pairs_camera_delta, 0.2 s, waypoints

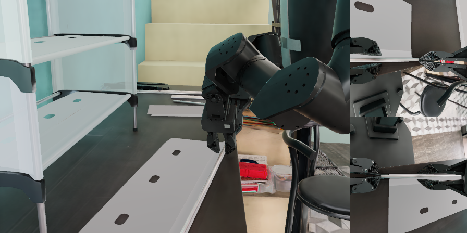R 169 59 1163, -20 93 -30, -96 -13 26, 0. L 129 93 1042, 15 65 75, 96 8 -26, 15. Camera 377, 1 -96 -26

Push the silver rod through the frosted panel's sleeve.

R: position x=-2 y=+0 z=-5 rotation rx=+0.0 ry=-0.2 rz=+0.2 | L: position x=+0 y=+0 z=-1 rotation rx=-0.2 ry=+0.2 rz=+0.3 grip=-15
